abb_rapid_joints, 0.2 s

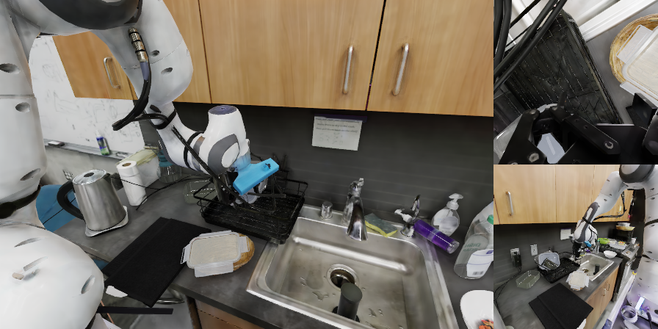R joints -4 13 -2 -141 3 169 -67, 538 -61 330, 24 -3 -97, -82 53 -22, 88. Camera -61 -336 808, 81 36 -46, 38 -93 -6
MoveAbsJ [-4.4,13.1,-1.8,-141.5,2.9,169.1,-67.0], vmax, fine, tool0;
g_MoveTo 87.9;

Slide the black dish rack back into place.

MoveAbsJ [-1.1,10.7,-0.2,-141.6,-2.0,165.1,-79.4], vmax, fine, tool0;
g_MoveTo 88.4;
